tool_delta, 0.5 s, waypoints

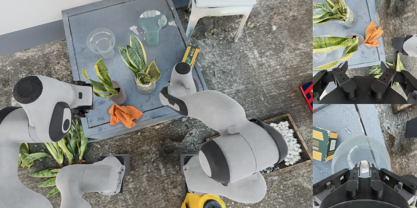R 99 980 333, -2 100 -1, -6 -1 -100, 20. L -317 673 196, -2 98 20, 2 20 -98, 85. Camera 1394, -2 97 26, 100 2 0

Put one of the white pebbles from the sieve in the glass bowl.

R498494507502502500480
